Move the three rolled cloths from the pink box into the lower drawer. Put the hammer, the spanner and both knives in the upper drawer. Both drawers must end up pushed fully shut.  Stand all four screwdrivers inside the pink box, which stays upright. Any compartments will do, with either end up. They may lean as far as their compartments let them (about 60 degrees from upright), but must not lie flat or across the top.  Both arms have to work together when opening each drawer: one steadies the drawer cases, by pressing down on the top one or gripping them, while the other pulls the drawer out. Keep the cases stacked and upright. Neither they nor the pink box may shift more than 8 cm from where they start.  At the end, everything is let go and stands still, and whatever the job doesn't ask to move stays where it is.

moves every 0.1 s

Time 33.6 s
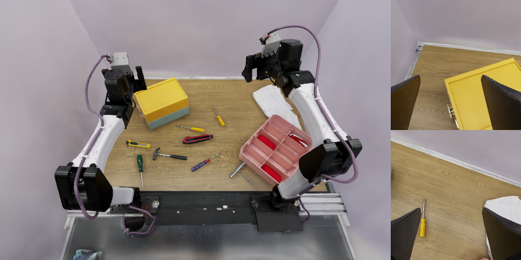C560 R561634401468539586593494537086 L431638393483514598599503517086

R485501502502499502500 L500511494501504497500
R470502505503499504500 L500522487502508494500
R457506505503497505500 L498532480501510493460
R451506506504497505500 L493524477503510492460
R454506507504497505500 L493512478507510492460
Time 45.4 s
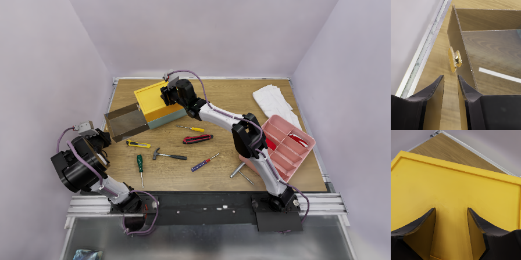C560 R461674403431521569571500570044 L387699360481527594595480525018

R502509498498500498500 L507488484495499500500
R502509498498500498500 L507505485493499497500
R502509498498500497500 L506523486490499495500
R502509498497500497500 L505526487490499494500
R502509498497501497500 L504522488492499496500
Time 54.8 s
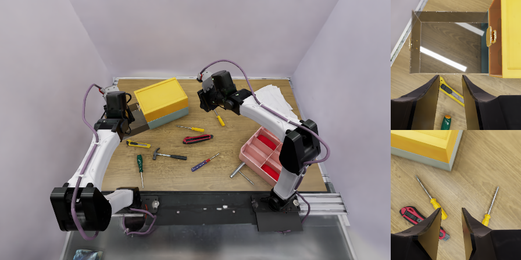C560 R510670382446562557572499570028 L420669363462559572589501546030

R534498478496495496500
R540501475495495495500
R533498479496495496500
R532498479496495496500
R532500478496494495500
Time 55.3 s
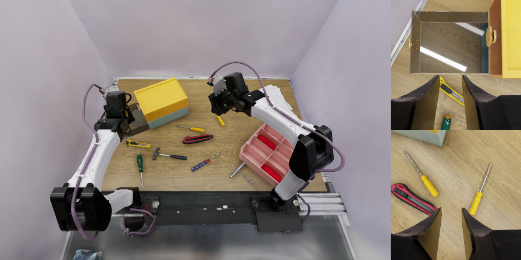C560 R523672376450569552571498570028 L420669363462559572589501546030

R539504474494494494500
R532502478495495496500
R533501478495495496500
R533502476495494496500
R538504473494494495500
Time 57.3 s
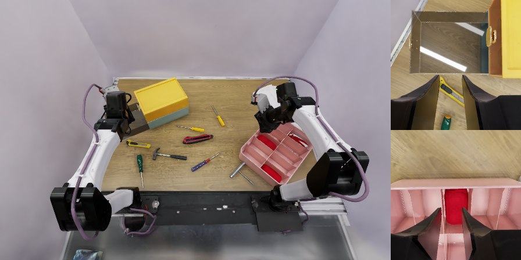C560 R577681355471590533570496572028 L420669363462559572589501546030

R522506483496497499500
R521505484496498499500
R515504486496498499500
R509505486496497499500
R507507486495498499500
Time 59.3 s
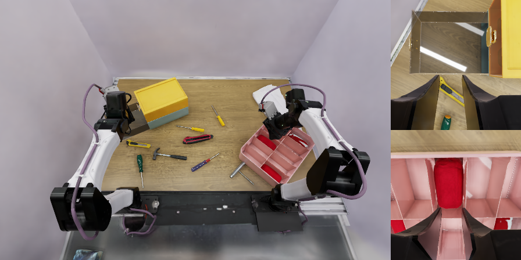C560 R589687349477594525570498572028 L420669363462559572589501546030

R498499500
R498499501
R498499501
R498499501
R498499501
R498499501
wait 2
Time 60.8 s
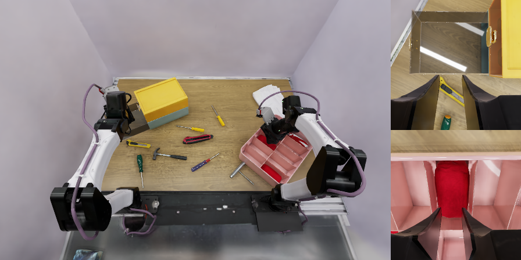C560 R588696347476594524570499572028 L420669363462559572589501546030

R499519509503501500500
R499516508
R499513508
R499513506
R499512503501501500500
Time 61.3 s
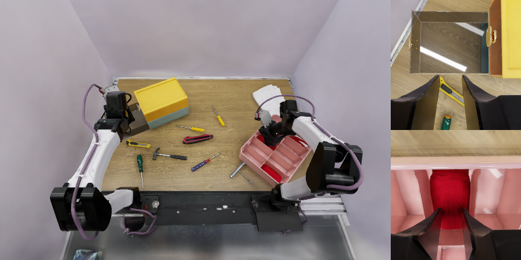C560 R588702348476594525570499572028 L420669363462559572589501546030

R499510502
R498509501500501500500
R498509500
R499509500499501500500
R499506501
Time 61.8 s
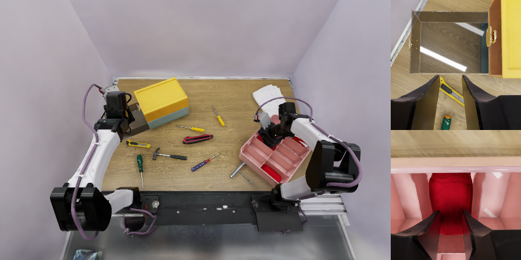C560 R588705347476594525570499572028 L420669363462559572589501546030

R498505501
R499504501500501500472
R499503501500501500472
R499503501500501500482
R499503501499501500485
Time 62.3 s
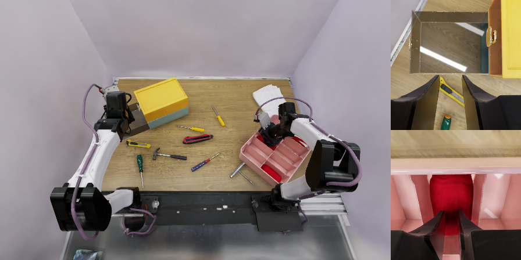C560 R588705348476594525570499571015 L420669363462559572589501546030

R499503501500500500486
R499503501500500500486
R499502500
R500502500
R500502500
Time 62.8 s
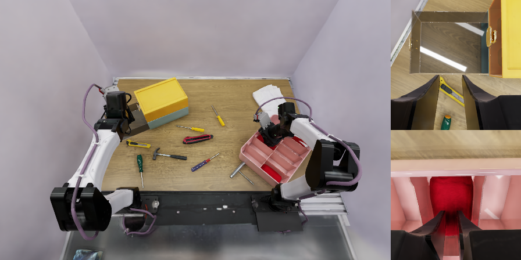C560 R588706348476594525570499571014 L420669363462559572589501546030

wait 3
R499490493497500500490 L512499501503501493500
R499479486493500500490 L524498502506502485500
R499464486493500500490 L535495502509504479500
R499450487494500500490 L542492501511505476500
R501452491497500500490 L535491499510504479500
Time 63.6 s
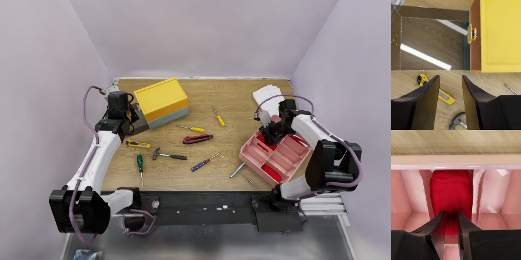C560 R587700347475595521570503571014 L428667364472558577588484544030

R500448493499501501490 L537492498511505478500
R498446493499501502490 L539495498512505477500
R493447498498502506490 L545495498514506474500
R487450499497503510490 L548492498515507473500
R479458500495504513490 L547487500517506472540
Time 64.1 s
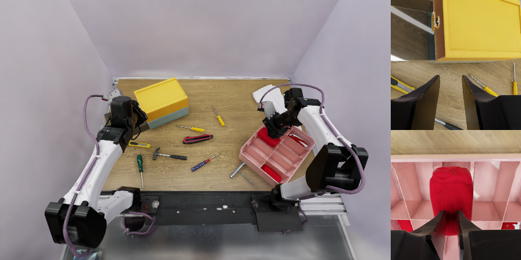C560 R586687349471594520570506571014 L442664363491551585582456536036

R474464500493504514490 L546485500517506472540
R467466503491505516490 L544485500516506473530
R461463505491506517490 L541485501516506475500
R463464505492506516490 L533486501513505478500
R461464506492506516490 L529487500512505480500
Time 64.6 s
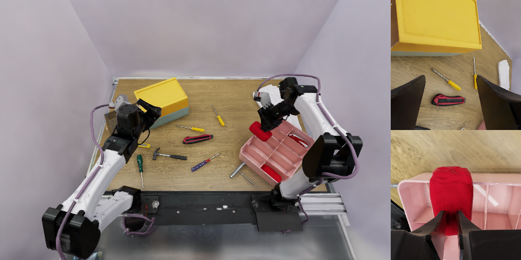C560 R574679353458590512571524566014 L456661363507538592568431523071

R460464506492506517490 L527486500512505482500
R457462509492506518490 L529487498512506482500
R464466507493505515490 L525489498510505485500
R464465508493504515490 L523488498510505485500
R463464508493504516490 L523487498511504484500
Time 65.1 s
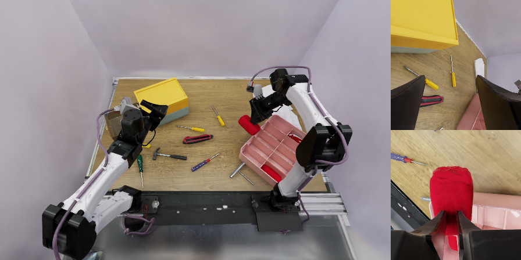C560 R561673358445583507569541560014 L465658364516526595556418513071

R459462511493504517490 L525488497512505483500
R465465508494504515490 L521490496510504486500
R465464508494504516490 L519488498510503486500
R464462509493504516490 L518487499510503485500
R459460512493504518490 L521490498511503484500
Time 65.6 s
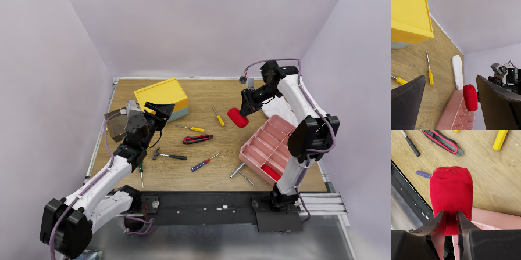C560 R548668365433574503564555554014 L474654363525513596542409501071

R465463509494503516490 L516494498508502487500
R464464506493503516490 L517493498509502486500
R464462507492504517490 L516488498510502485500
R459459511492504518490 L519489497511502483500
R465463507494503516490 L515492497509502486500
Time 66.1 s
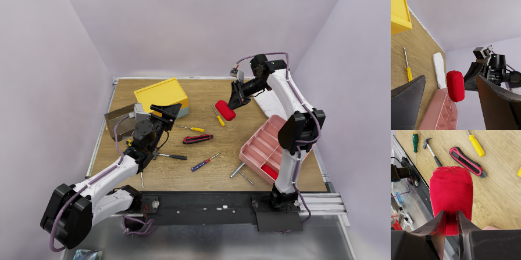C560 R536663370424565499557568547014 L481652362530502595528404493071

R465463509495503516490 L514491497509502485500
R464462511496503517490 L513489496510502485500
R460459517498503519490 L517491495511503483500
R465462514500503517490 L514494494509503486500
R465464512500502516490 L513495495508502487500
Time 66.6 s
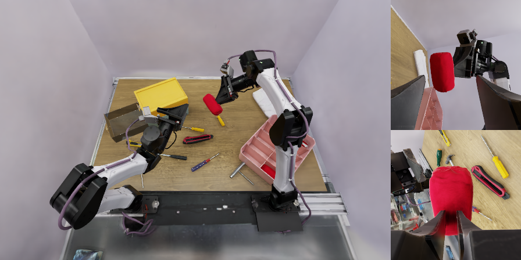C560 R521659376415552497547580538014 L490652362533489594512402485071

R468463512501502515490 L510494495507502488500
R469464512502502515490 L511497495506502489500
R472466511502501514490 L509502495505502491500
R479467509503501512490 L506501495504501493500
R485471505502500510490 L505503494503501495500
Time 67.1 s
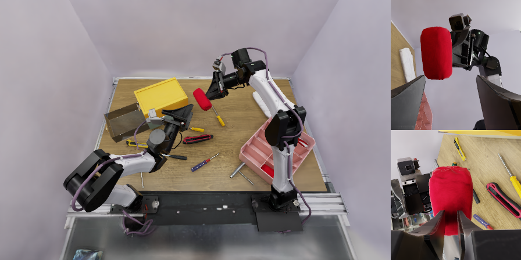C560 R510655379410543498540585534015 L495652362534482592502402480071

R489475502502499508490 L504505495502501497500
R492476500502499507490 L504507495
R493477498503498507490 L503510496500502499500
R494478498503498506490 L503509496
R494479497503498506490 L503509496499502500500
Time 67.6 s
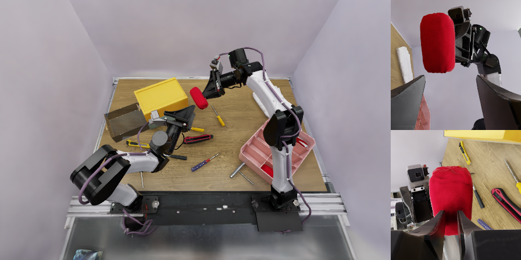C560 R507655380408540498537587533015 L497654362534481592500402480071

R495481496502498505490 L505510496
R496482496502498505490 L503508496
R499483496502499504490 L502507497
R501484497502499504490 L499504497
R502484497502499504490 L499502497
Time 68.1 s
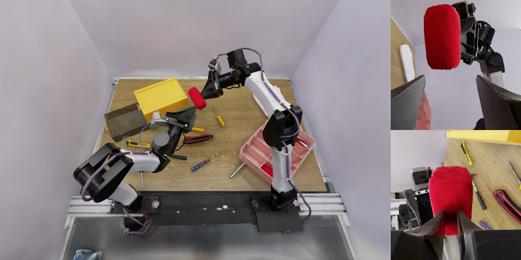C560 R505655380408539498536588532016 L499656362535482592500402481071

R502481497503499504490 L499501496
R502480497503498504490 L499502496
R502481496503499503490 L499502497
R503483497503499503490 L499504497
R502484498503500502490 L499504498
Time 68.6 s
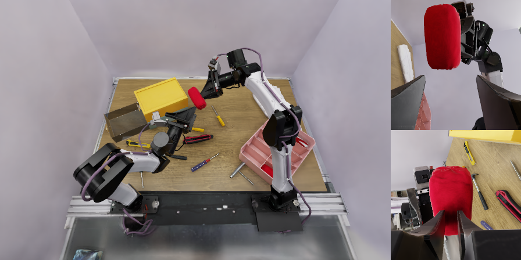C560 R505654380407537496534588532016 L498656362535481592499402480071

R502485498503500502490 L500503498
R501486498503500501490
R501487498503500501490
R501489499
R501495499
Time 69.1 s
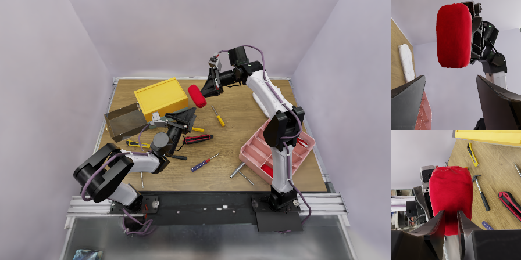C560 R505650379406535497532588536016 L498656361535482592500402480071

hold
R500505500
R500505501
R500505501
R500505501
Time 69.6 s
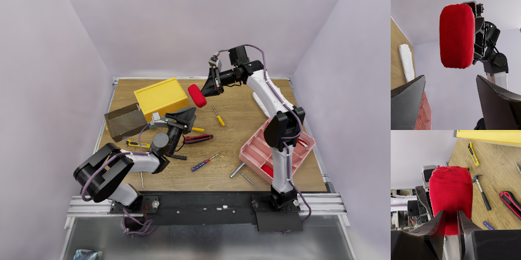C560 R505649379406535497532588535016 L498656361535482592500402480071

R500505501
R500505501
R500505501
R500505501
R500505501 L505497511499501501500
R500504501 L509495520498501502500
R500504501 L510494522498502502500
R500504501 L511489526500502501500
R500504501 L508488529
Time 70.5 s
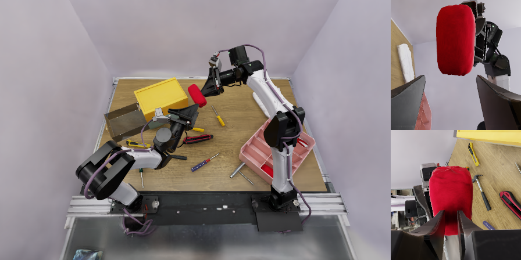C560 R505649379406535497532588535016 L501655366536482592501402481071

R500504501 L507489527
R500504501 L506489522500500500500
R500504501 L504492516
R500504501 L503493515500500499500
R500503501 L503493516
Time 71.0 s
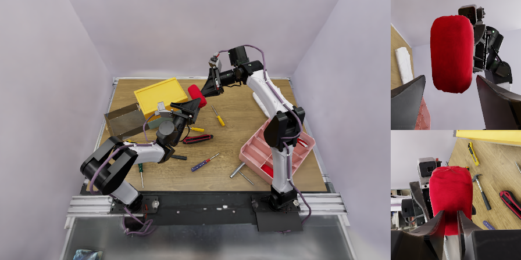C560 R505649379406535497532588535016 L503653371536483592501402481071

R500502501 L502492515
R500502502 L501493512
R500502501 L500493509
R500502501 L500493508501500499460
R500502501 L500494508501500499460
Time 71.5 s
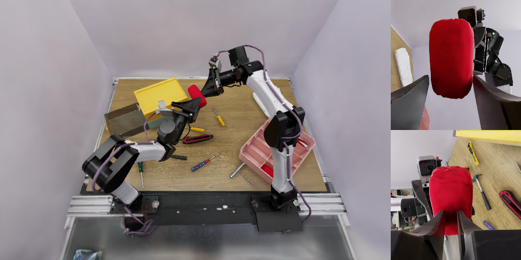C560 R505650379407535497532588535015 L504652372536483592500402481054

R500501501 L499494508501500499460
L499493507501500499460
R499502500 L498494505501499499460
R499502499 L497494504501498499460
R499502498 L498495503
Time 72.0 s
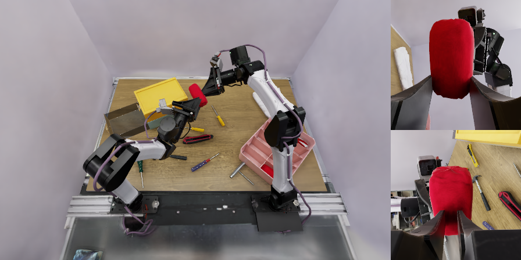C560 R506649380406535498532588534015 L505652374538483591500402481047

R498502498 L498495502
R498502498 L498495502
R498502498 L497495502
R498502498 L497495501
R498502498 L497495501
R498502498 L497495501
R498502498 L497495501
R498502498 L497495501
R498502498 L497495501
R498502498 L497495501
R498501499 L498495501
R498501499 L498495501
R499501499 L498495501
R499501498 L498495501
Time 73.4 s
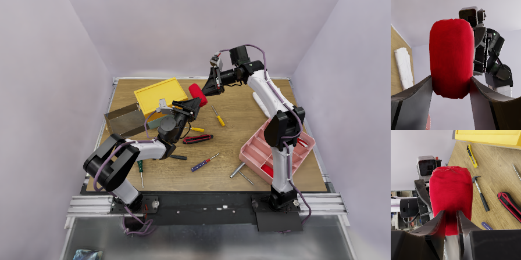C560 R506650380406535498532588536014 L504652374537483591501402482047

R499501498 L498495500
R499501498 L499495500
R499501498 L499495500
R500501498500500499529 L499495500
R500501498499500499529 L499495500
R500501498499500499526 L499495500
R500499498497500500500 L506500494501505501490
L508503493500507502490
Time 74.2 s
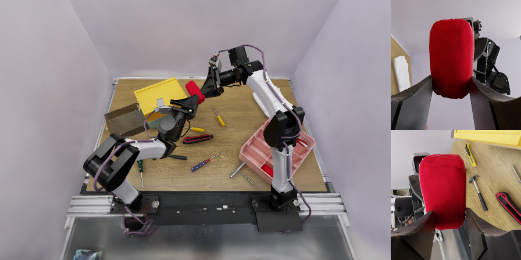C560 R505650379407536497532587537041 L502650376531481593500402480047

R502498501 L508504493500507502490
R501498501 L507504493500506502490
R501498501 L507504493500505502490
R501498501 L507504493500505501490
R515495498497500500500 L506504494500504501490
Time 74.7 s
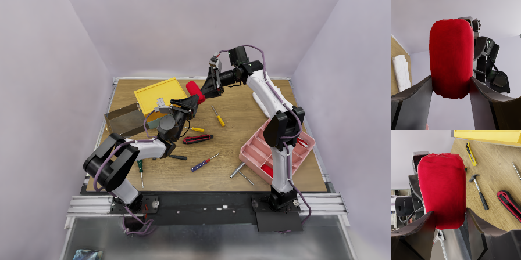C560 R506650379407536497533588535041 L502650376533481593500402480047

R529493493497499499500 L506504494500504501490
R534492492497498499500 L505504495500503501490
R538490497504499498500 L491517496494502507490
R540488505510500497500 L477531497489502512490
R537489510512501497500 L474536498487501514490
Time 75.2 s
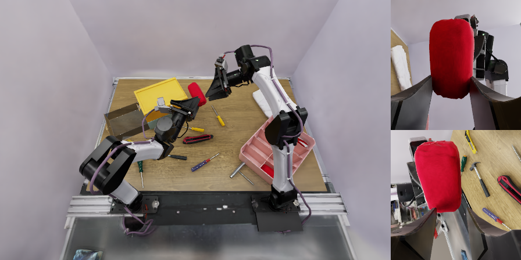C560 R514648376408540494535587533042 L502649372541481589501402479047

R537493507514502495500 L465536500486500517490
R535501501514502491500 L463540500483501519490
R535506495514503488500 L457545498481502522490
R531499495514503490500 L465541498483501518490
R531491492517503491486 L467541496482501519490
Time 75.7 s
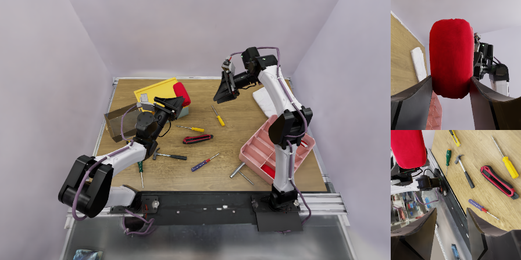C560 R523653375413549496544582537040 L487649372543491590514402484047

R531488491518502492486 L467544495480502520490
R533494489517502491490 L457542496478501522490
R529494495516503493500 L462535497482500518490
R530498493516503493500 L465528496483500518490
R531501492516502492500 L465524496484501519490
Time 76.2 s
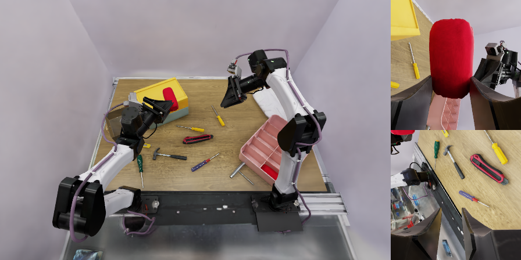C560 R530655367418557499551575543028 L473654370545510589531405496047

R533503487516502490500 L455520497483500520490
R529498493516502492500 L462517497486499517490
R530500490516501491500 L463519495486500516490
R533504488516501490500 L463524494485500516490
R537510482515501488500 L453522496485499517490
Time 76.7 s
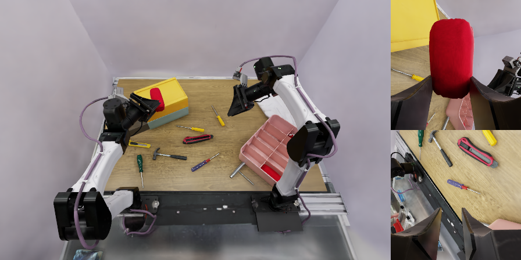C560 R537659359424565501558566548028 L458654369541524588547412502047

R533506487514501490500 L460518497487498515490
R533505488515501490500 L462521497487499515490
R534507486515500489500 L462527498485499515490
R538513479514500487500 L453530500484498516490
R533509485513500489500 L459528500485497514490
